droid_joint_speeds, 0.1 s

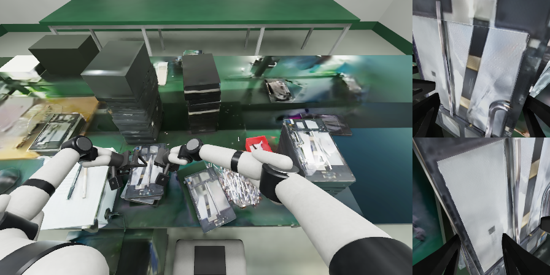R joints -51 -4 -75 -59 -43 -20 -32, 435 220 91, 10 56 -82, 14 81 57, 43. L joints -30 59 -30 -78 -88 -70 6, 417 319 102, 10 -49 -87, -15 86 -50, 87. Camera 115 15 751, 58 0 -81, 0 -100 -1

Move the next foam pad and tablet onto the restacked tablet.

[-0.04, 0.08, -0.02, -0.09, 0.05, 0.04, -0.01, 0.53, -0.02, 0.07, -0.01, -0.04, 0.08, 0.02, -0.08, 0.04]
